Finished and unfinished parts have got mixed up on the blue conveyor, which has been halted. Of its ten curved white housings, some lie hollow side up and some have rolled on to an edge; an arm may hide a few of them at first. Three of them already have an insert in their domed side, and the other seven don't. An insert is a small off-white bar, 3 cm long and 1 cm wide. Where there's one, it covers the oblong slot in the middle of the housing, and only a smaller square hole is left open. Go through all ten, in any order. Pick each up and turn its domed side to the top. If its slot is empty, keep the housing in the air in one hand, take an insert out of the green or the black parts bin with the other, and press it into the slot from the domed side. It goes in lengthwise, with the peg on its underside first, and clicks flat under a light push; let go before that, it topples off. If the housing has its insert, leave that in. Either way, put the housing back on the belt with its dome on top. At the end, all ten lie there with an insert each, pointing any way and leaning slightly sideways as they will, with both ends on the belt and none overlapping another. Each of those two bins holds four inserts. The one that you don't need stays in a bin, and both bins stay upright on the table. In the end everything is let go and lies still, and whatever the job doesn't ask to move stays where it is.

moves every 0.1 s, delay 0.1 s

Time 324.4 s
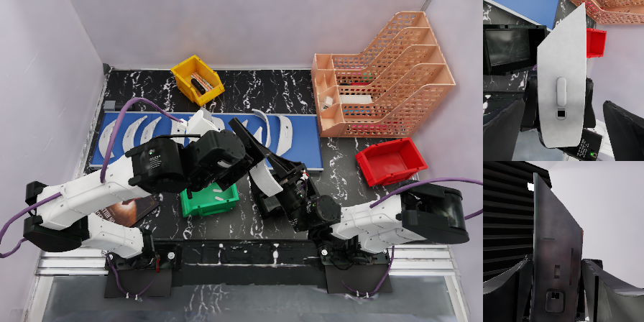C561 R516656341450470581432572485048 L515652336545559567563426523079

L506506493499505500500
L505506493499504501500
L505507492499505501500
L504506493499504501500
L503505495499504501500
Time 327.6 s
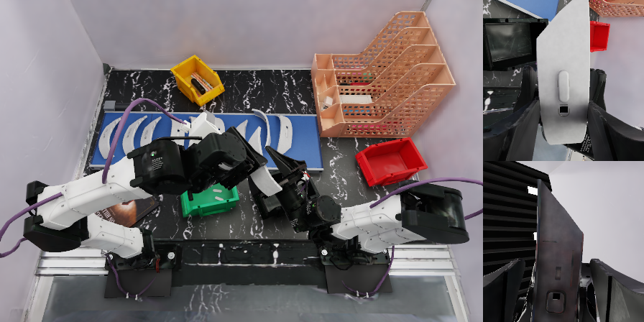C561 R517657342451471582433573485065 L516653334547560564564427522045

R521513492503498494500
R517510493505496491500
R511510500506496485500
R503516505506496477500
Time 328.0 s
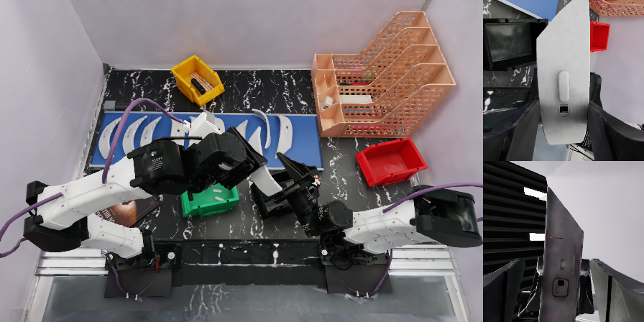C561 R524660340450472582436575487065 L516653334547560564564427522045

R500524510504497472500
R496533511501497467500
R495539511499496464500
R495539511499495462500
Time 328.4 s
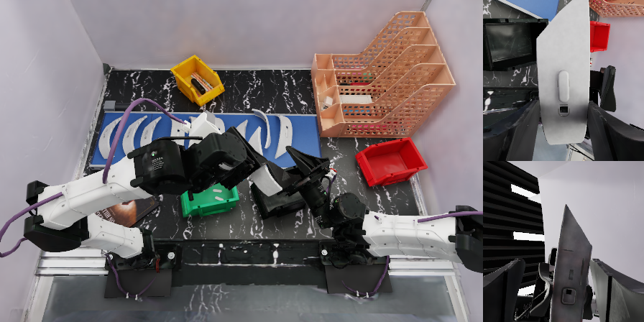C561 R530661345449477583448585492065 L516654334547560564565427522045

R497534510499494462500
R500530508498493463500
R502527505498492464500 L498498499500501500490
R505527504497492464500 L495496499500502500490
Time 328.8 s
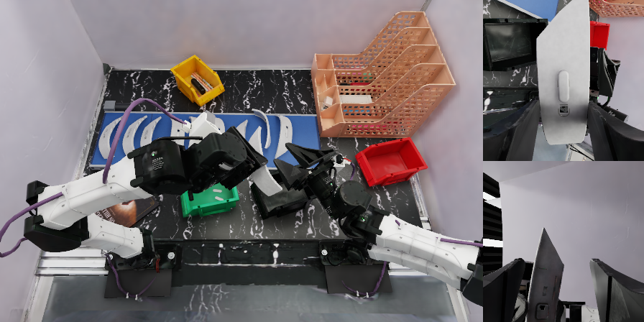C561 R534668351446492584476597493065 L516653334547560564564427522045

R508524502496492465500 L492494500499503501490
R511520501497492466500 L489492500499504503490
R514516500497491467500 L492498508498506506490
R516515500497491467500 L496508515496507509490
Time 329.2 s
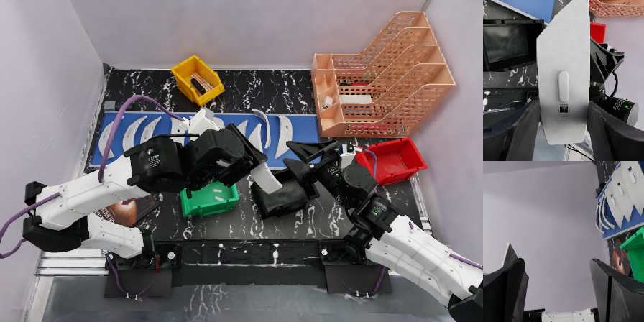C561 R538673354446510583503599490065 L516651335548559564563426521045

R515513499497491470500 L506524522495509513490
R512513497496490473500 L514534523494511514490
R512512497496491476500 L519536522494512513490
R512508497497491478500 L521530523496512510490
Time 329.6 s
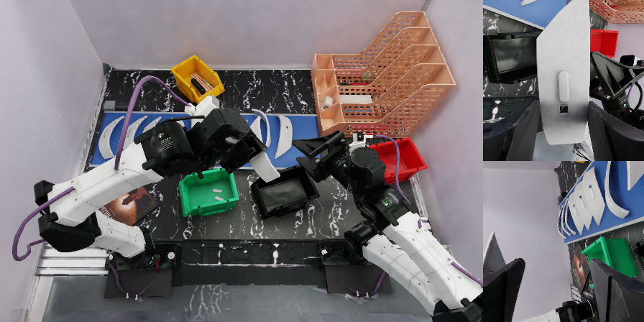C561 R545676357450530581534593486065 L517656344543566562571433522045

R514505499498492480500 L522525525497510507490
R514503500499492480500 L522522527498509505490
R509501499500493485500 L517514519499508503490
R510500499500493485500 L518515518499508502490
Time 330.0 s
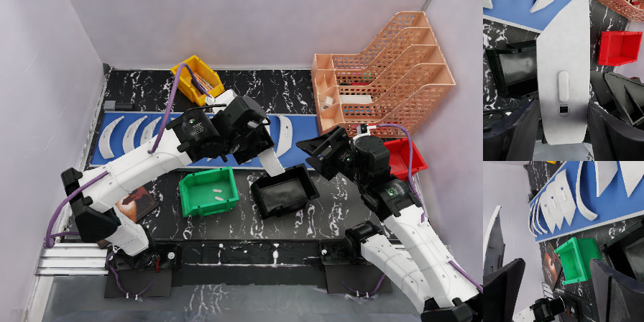C561 R550679358454541578550585484065 L522664352539572557578441521045

R512500501500493485500 L520515519499508502490
R516499503499494483500 L524519525499508502490
R512497503500495487500 L519517520499507502490
R511499501500494486500 L520519519499507501490
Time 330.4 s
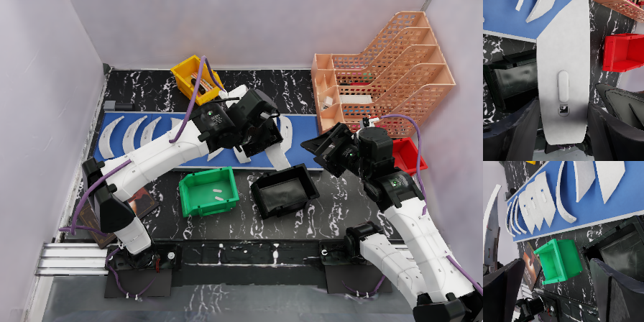C561 R555680360459551576564575484065 L528671361538574555581445518045

R514499501500494486500 L521516518500507500490
R517498504499494484500 L526517524500507500490
R514497504500495487500 L521514519500506500490
R513499503499494486500 L522517519500506500490
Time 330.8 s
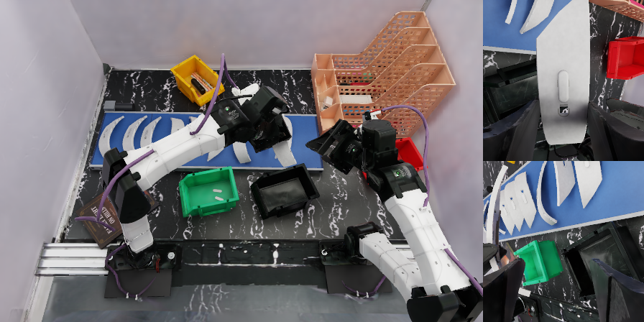C561 R560682361465558573574565484065 L535678367538575554583447516045

R515500502499493486500 L522517518500505499490
R519498504500493484500 L528518523501505499490
R515495504501495487500 L522515519500505499490
R515497503500494487500 L521518519500506499490
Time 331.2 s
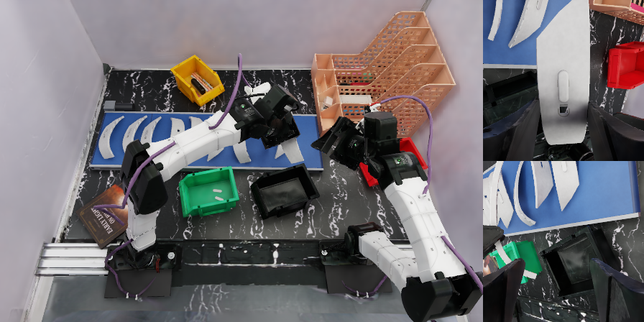C561 R566684363471565570583554484065 L542684374538575554584448514045

R517498504500494485500 L521518519500507498490
R522498507499494483500 L527519524501508497490
R518497506500496486500 L522515518500507498490
R519496506500496485500 L522519517500506498490
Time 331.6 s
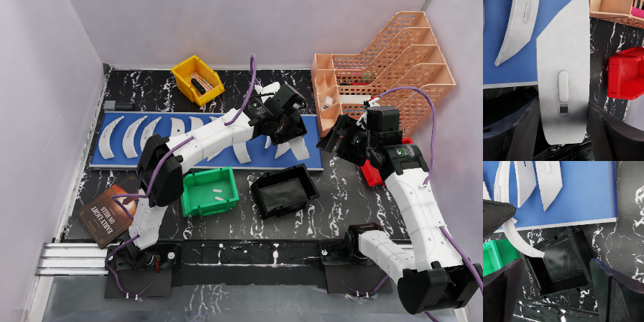C561 R570685364475570567590543488065 L548691380539575553585448511045

R521496506500495484500 L522518517501506498490
R526496508499495482500 L527520522502506497490
R521496507500497486500 L520516518501505498490
R523497506499496484500 L518522516500505499490
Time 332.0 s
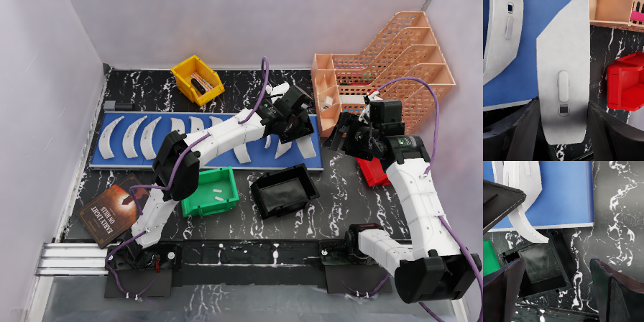C561 R576685366483575564595530491065 L556698386541574553585447508045

R526496507499495482500 L516525515500504499490
R526495509499495482500 L516521515501504498490
R527495509498495482500 L513527512499504500490
R525495507498495483500 L508528508498504501490
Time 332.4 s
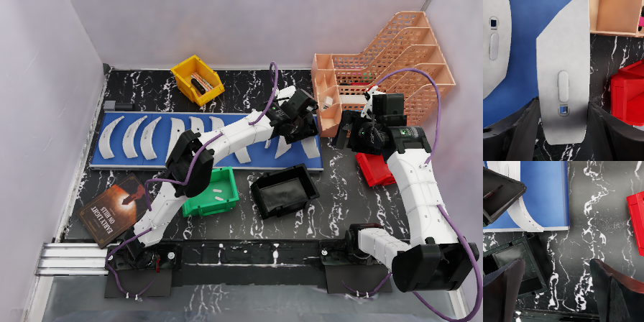C561 R582686368491578562599516494065 L561707390541574553585448506045

R523494506498496485500 L506523507498504501490
R519494505499497488500 L503520504498503500490
R514494503499498491500 L502516503498503500490
R510494503500498493500 L502514502498503500490
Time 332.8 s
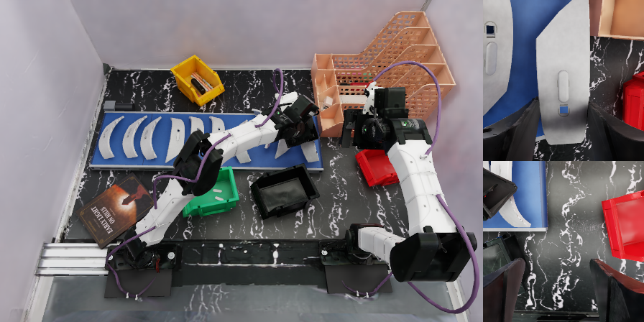C561 R588686369499580559600503498065 L562715391540576552587450506045

R508494503500499494500 L501514502498503500490
R507494502501499496500 L500513501498503500490
R505493502501500497500 L499511501498503500490
R504493502 L499510500498503500490
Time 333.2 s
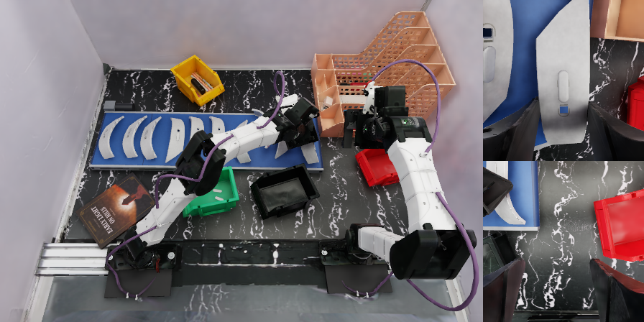C561 R590686369501581559600499500065 L563718392539576552587451506045

R503493502 L498512500497503501490
R502493502 L498514499497503501490
R502494502 L497514499497503502490
R501497501 L497510499497503501490
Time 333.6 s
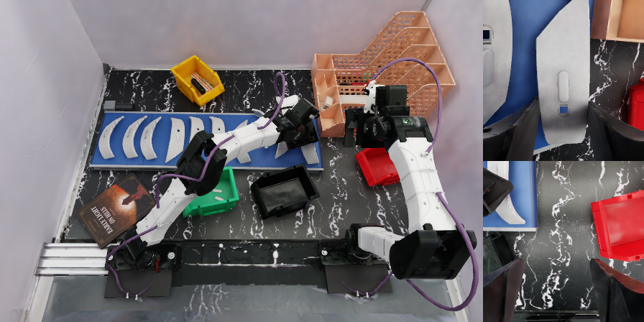C561 R590685370502580559600498500065 L563719392539576552587451506045

L498506499498503500490
L498505499498501500490
L499504499499500500490
L498505499499500501514
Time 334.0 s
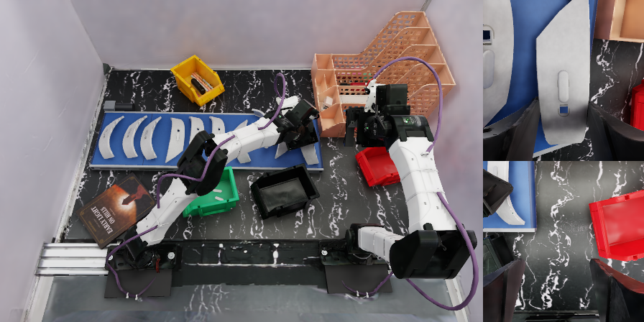C561 R591685370503580559600497500065 L563720392539576552587451506045

L498505499499500501513
L498505499499500501513
L498505499
L498505499
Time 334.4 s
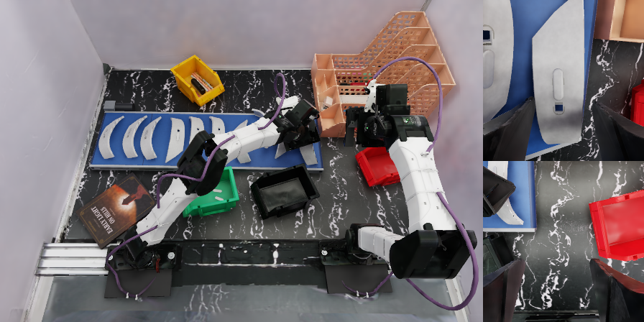C561 R591685370503580559600497500065 L563720392539576552587451506057

L498505499
L498505499
L498505499
L499504499
L499504499
L499503499
L499501499
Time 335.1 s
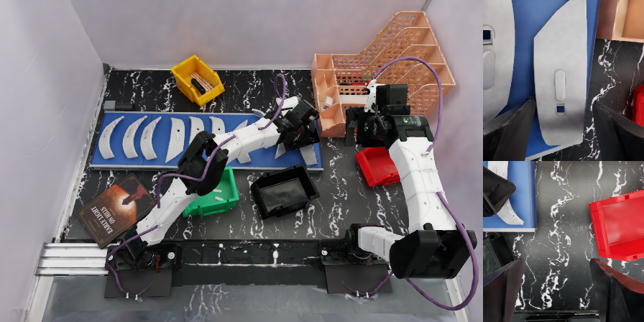C561 R591685370503580559600497500065 L563721392539577551587452507057

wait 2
L498498500
L497495500
L495485501499501500500
L492476502499502500500
L490463500499505500500
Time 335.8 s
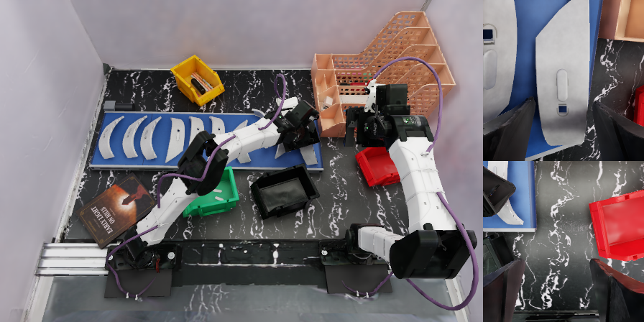C561 R591685370503580559600497500065 L562722392538578551588453507057

L491448498500508499500
L488440492503513500500
L484436487504518500500
L478439480506522502494
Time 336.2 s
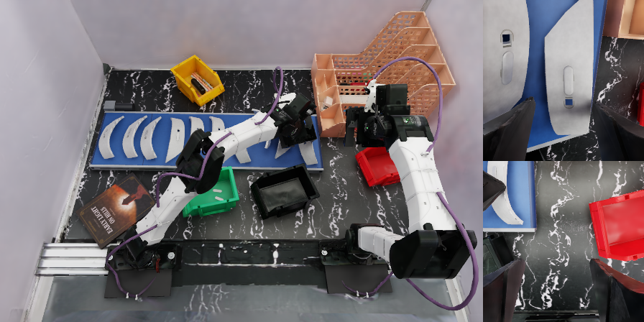C561 R591685370503580559600497500065 L559717392537580547590456504057

L474443478508524503494
L470456475508527504492
L470466475508529505500
L470473476507530504494
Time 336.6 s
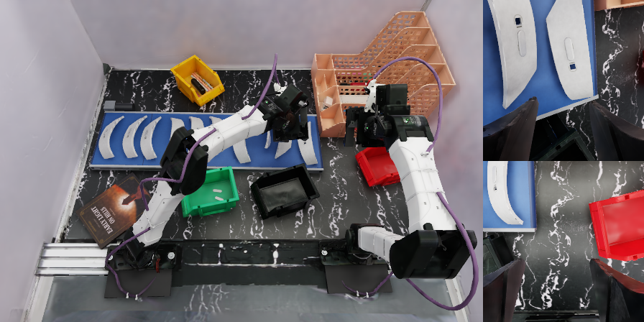C561 R591685370503580559600497500065 L551707387542580542591461484050

L472474478508531503500
R496500504499499500495 L473474478508532502495
R491501509499498500495 L474474478509532501500
R481504518497496499491 L476475478509532499494
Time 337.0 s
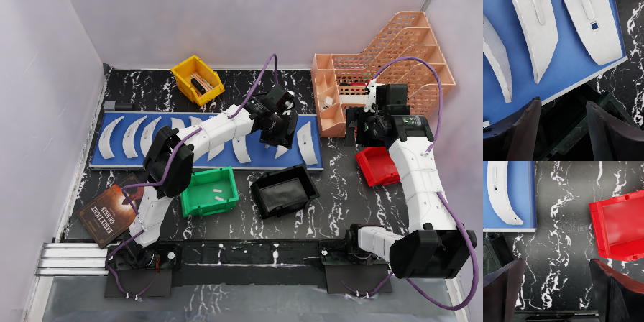C561 R591684370503581559600497500063 L541706380545583533586469460044

R471507524496494498494 L476478478509531499500
R474505523497495499500 L484478483508525497500
R473505524498496499494 L487479486508523497500
R473504525499497498495 L488479486507522496500
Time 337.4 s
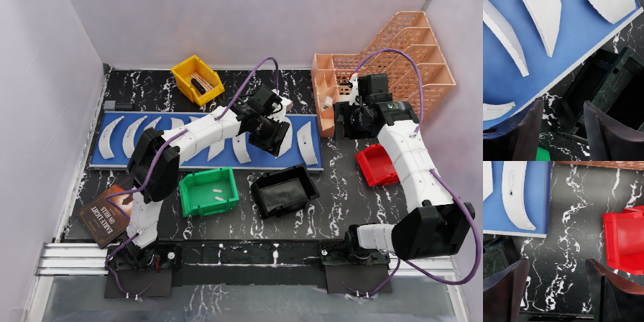C561 R584687376499584555600496508056 L533706375548584525577474441040

R466504529499496498500 L486481484507522497500
R473505523499497498500 L489480487506518496500
R474506523499498498494 L488479486506518496494
R473505523499498498494 L487480484505519496494
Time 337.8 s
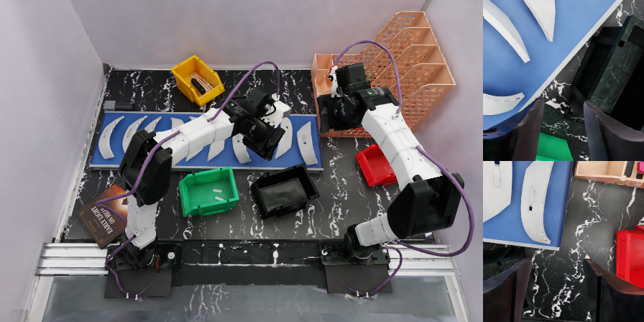C561 R574689384498586552599494514051 L528705372550584519565478427039

R465505528499496498500 L482483481505520497495
R472507521499497498500 L486483484504517497500
R473509519499497498494 L485484483505517497500
R472508520499497497494 L485484481505518497500
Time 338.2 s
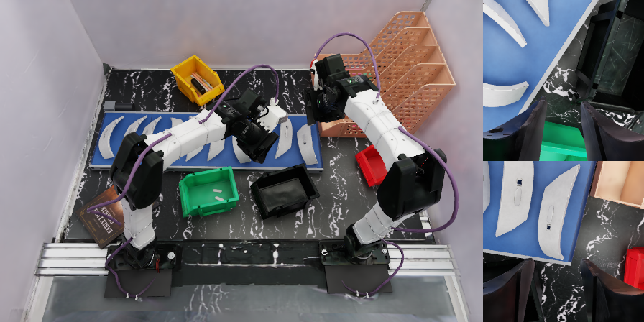C561 R566690391496586550598493519046 L523705369552584515555481419034

R466508526499496497500 L480486478505520497500
R472509519499497498500 L485484482504517496500
R473512516498497497495 L485484482504517496494
R473511516498497497495 L484486481504518497494
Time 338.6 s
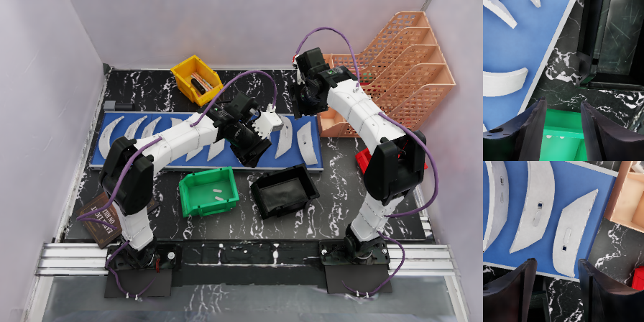C561 R556693399495587549596491525041 L518704365553584511544484412034

R465509523499495497500 L480489477504520498495
R473511514498496497500 L484488480503517497500
R475515511497496496494 L483488480504518497500
R475516511497496496494 L482488479504519497500
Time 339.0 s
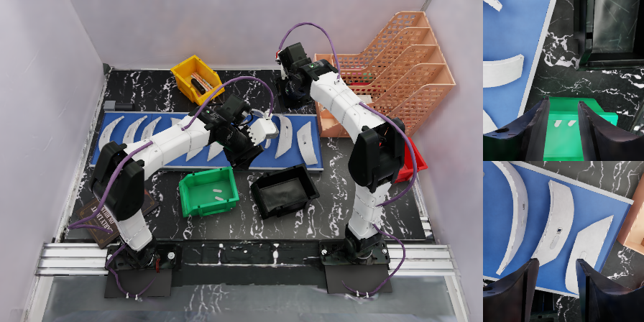C561 R546696407494587549595490530036 L512704362553584507530488405028

R469516517498495496495 L478490475504521498500
R468524516498494496500 L473491471505524498494
R472529512497495495500 L471492469506527498494
R483523506497496495500 L478493474504522497495
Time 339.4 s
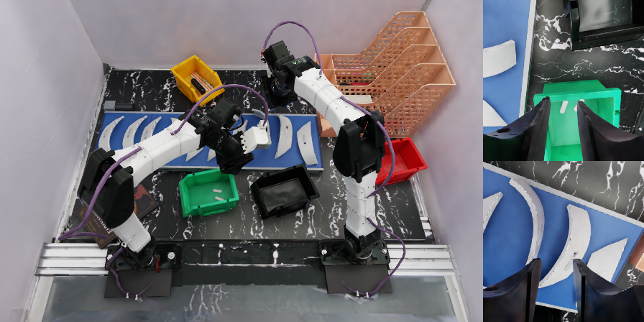C561 R537701413492587548593489534031 L505704357552585502514494401024

R491516504499498496500 L481495475503522497500
R497510500499498497500 L484497477502520497500
R498507500 L483500476502520497500
R497506500 L488497480501515497500
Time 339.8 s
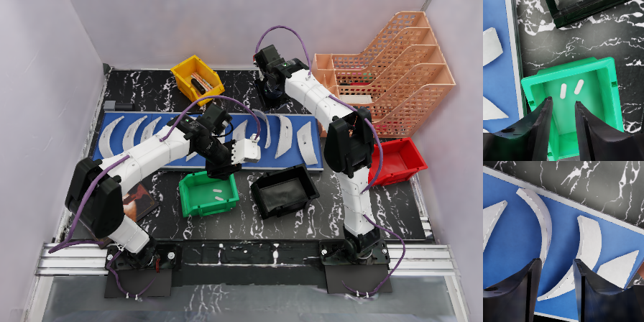C561 R534706415493588546592488536031 L498705352551586497497498400022

R498506500 L492497482501513496500
R498505500 L495498484500511495500
R498504499 L495501484499510496500
R498503499 L496500486499509495500
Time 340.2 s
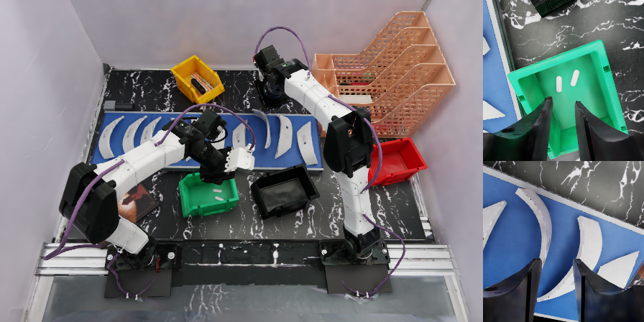C561 R534706415493589546592488536031 L495706350550586494487501401022

R498503499 L499497488499508495500
R498503499 L500498489499506495500
R498503499 L502498490499505495500
R499503499 L502499490498504495500
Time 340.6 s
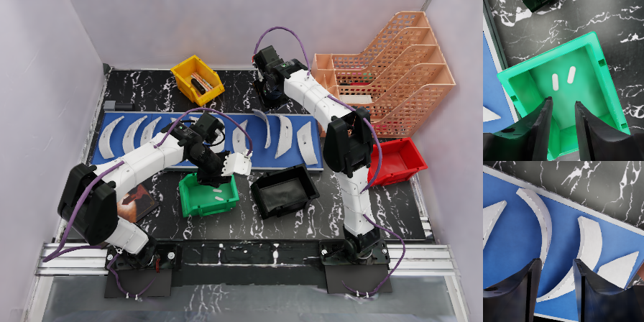C561 R533706415494588546592487537031 L493709348549587492482501402022

R500502500 L503497492499504494500
L504494493499503494500
L505492494499503494500
L505491493499503494500
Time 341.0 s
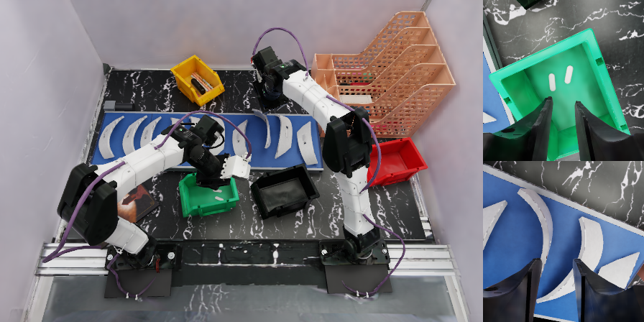C561 R533707415494589546592487538031 L492711347548587491481500402022

L505491493499503494500
L505491493499503494500
L504492494499502495500
L503495495499501497500
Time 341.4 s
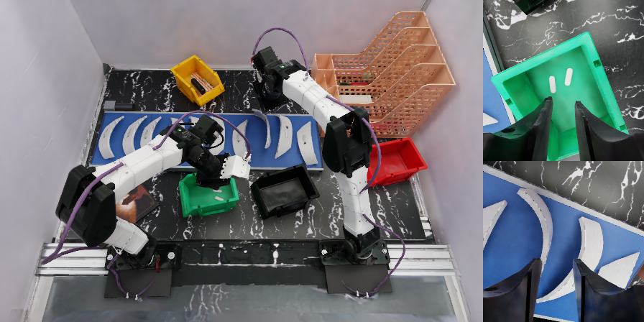C561 R533707415494589546592486538031 L493709347551585491479502402022

L501499497
L499501498
L499502499
L499502499
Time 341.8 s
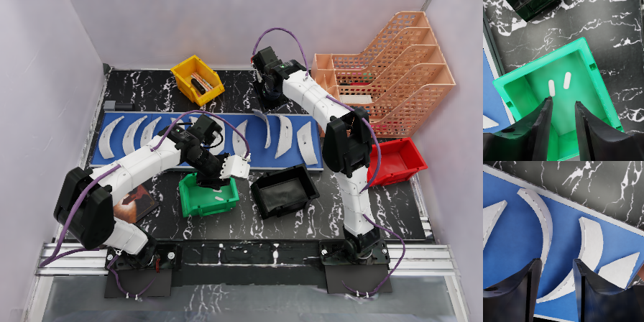C561 R533707415494589546592486538031 L494708346553584490478502402022

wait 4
R496503501500500500494 L498507500500499502500
R492506502500500500494 L497514501501499503500
R488514506501500500494 L497528501501499504500
R483519510 L499537502502498504500
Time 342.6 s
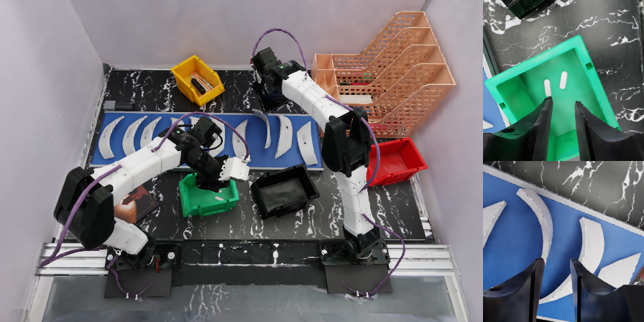C561 R533708415494589546592486538025 L493710345552584488478500402022

R485513509 L501530505503498504500
R488515509 L503529508503498503500
R492514508503501502500 L505526511504499501500
R494512507503501502500 L504524510504499501500
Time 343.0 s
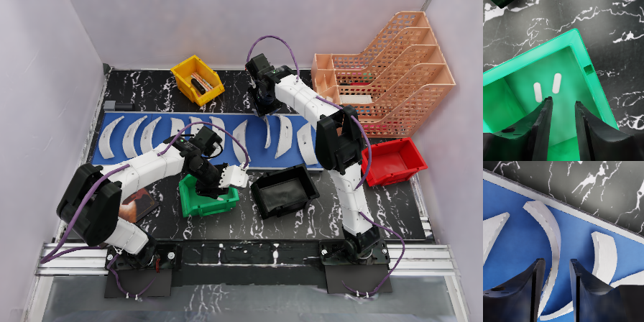C561 R530715417495589545591486539024 L491720344550586488479498402022

R497517504 L502524508503499502500
R501521500 L503520509504499501500
R502522499 L503518510504499501500
R503519499 L502517508504499501500
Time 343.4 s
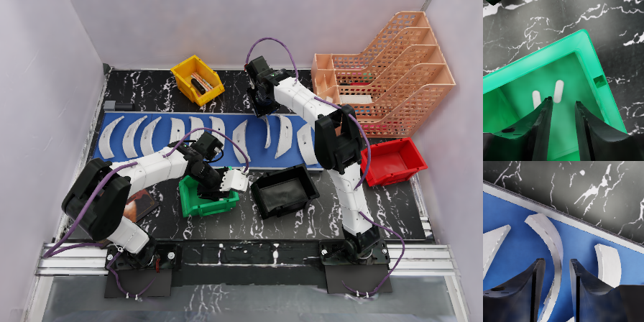C561 R529719419494588547591486539024 L492726344550586488480498402022

R503515501 L503513508503500500500
R503513501 L504511507
R504513501 L504509506502501499500
R504512500 L504508504
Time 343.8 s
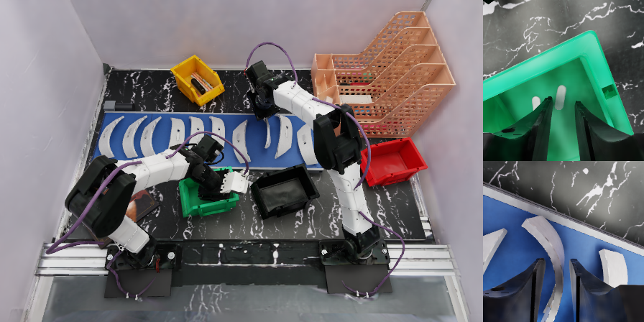C561 R529722419493588547591486539024 L492729345551586489480499402022

R505512500 L503506503
R505511499 L503505503
R505509499 L503504502
R504508499 L502504502
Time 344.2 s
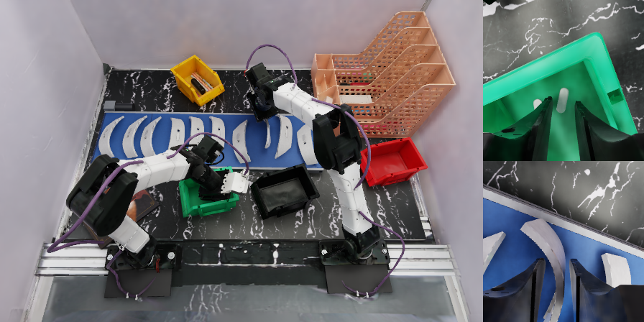C561 R529724419493588547591486539024 L493730345551585489480500402022

R504507499 L501503501
R504506498 L501502501
R504506498
R504505498
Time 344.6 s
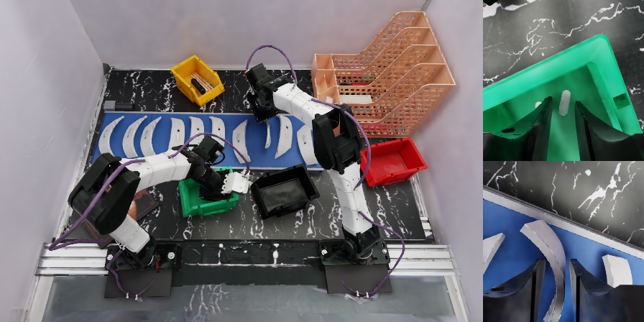C561 R529725419493588547591486539024 L493731346551585489479500402022

R503503499
R502502500
hold
hold
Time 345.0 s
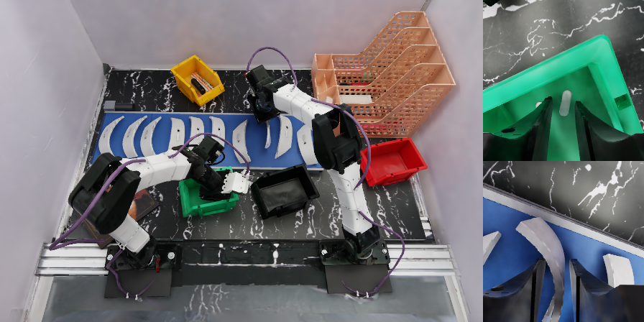C561 R529726418494588547591486539024 L493731346551585490479501402022

hold
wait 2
R500500500499500500476 L500502499
R500500500499500500476 L500503499
R500499500500500500486 L500506499
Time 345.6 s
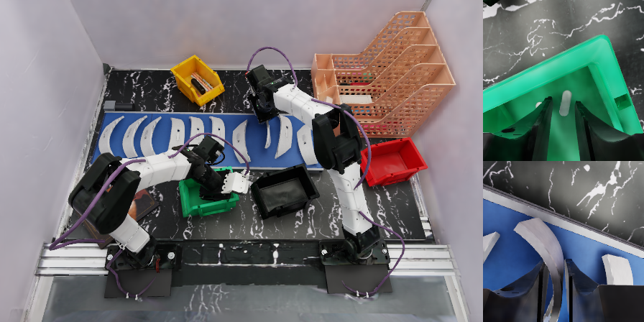C561 R530726418494588546591486539009 L493731346551585489479501402022

R500499500 L500507500
L500507501
L501506501
R500494500 L501506501
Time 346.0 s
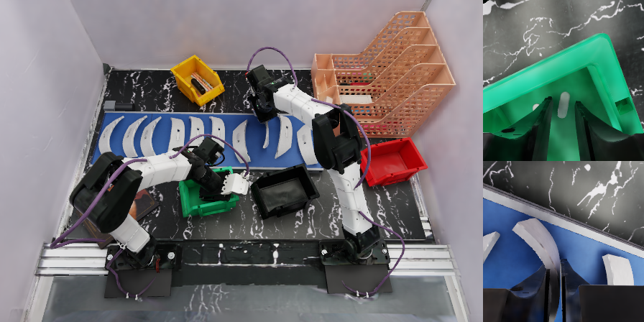C561 R530726418494588546591486539005 L493732345551585489479500402022

R500489500 L501506501
R500475499499501501496 L501505501500499500493
R499461499499503502496 L501505501500499500493
R498451494497505505496 L501505501500499500492
R499450486494508508496 L500505502
R503458472490513509496 L500505502501500500494
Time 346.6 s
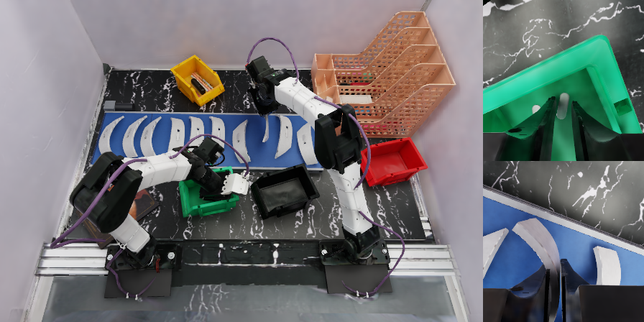C561 R529717420493588547592487537005 L493732345551585489479500402014

R506462465487518510496 L500505502
R506462460488520509496 L500505502
R505456459490522509496 L499505503
R503453459491523510496 L499505503
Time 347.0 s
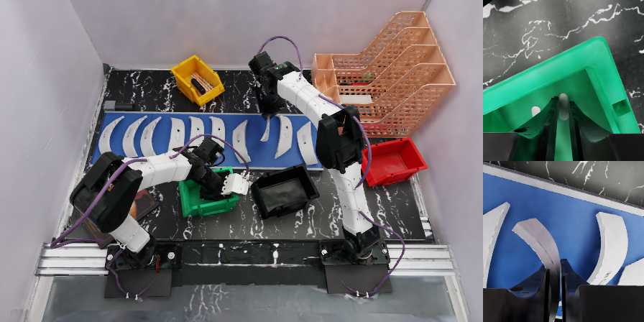C561 R531714412496593535597495524005 L493732345552585488479499402009

R502454459490524511496 L499504503
R502460459488525511496 L499504503501499501490
R501466458487525511496 L499504503501499501491
R501470458485525511496 L499502503501499501492
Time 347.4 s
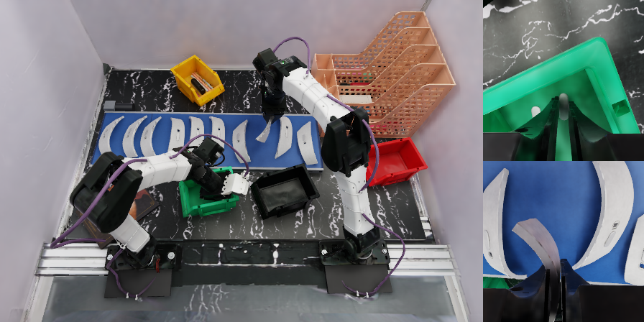C561 R532707402496596526600503503005 L493732345552585488479499402008

R502470459485526511496 L500499503502500501492
R503473458483526510496 L500489503502500501492
R503477457482525509496 L501480503
R501481458481524508496 L501465502
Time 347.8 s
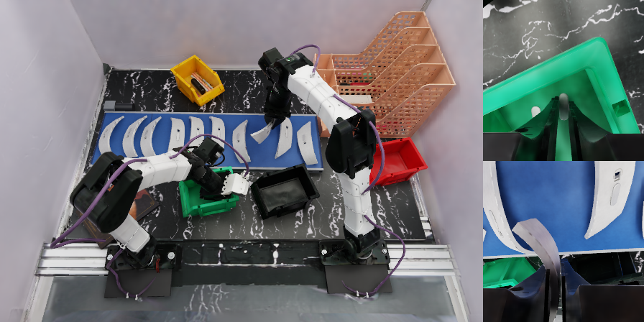C561 R532703395494598516598509482005 L493732345552585488479499402008

R500482459481523507496 L501451502
R499482466485518506496 L502451503
R499482467485518506496 L499449501
R499481467484519506496 L495450496
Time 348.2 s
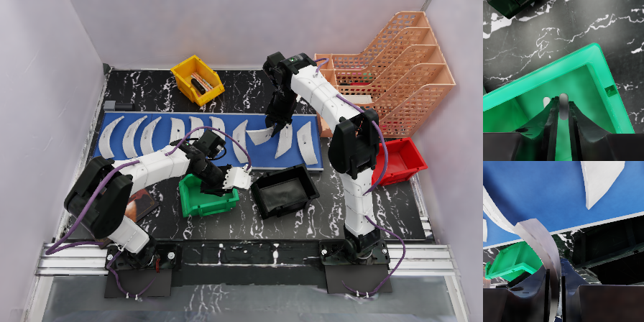C561 R532702386491600500591508460005 L495723346552585490478502402008

R500481471487516506496 L494459494
R500481470485517506496 L495462495
R499481468484518506496 L494468493
R497480465481521506496 L495476495
